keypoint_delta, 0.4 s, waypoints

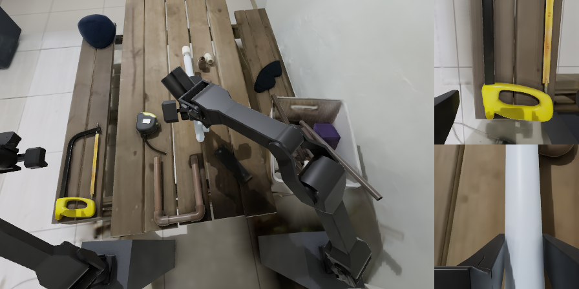R -68 568 382, -16 81 56, 98 6 19, 20. L -620 682 225, 2 99 10, 99 -3 14, 84. Camera 655, 0 91 41, 100 0 0

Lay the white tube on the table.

R480553515520501505481500496 L500500500504499501496500499
